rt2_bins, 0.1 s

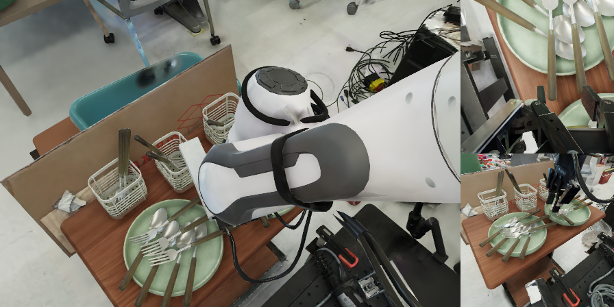R 488 51 126, 7 22 -97, 96 -29 0, 45. Camera 236 252 822, 42 -35 -84, -64 -77 0

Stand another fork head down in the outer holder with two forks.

0 128 128 126 128 128 128 125
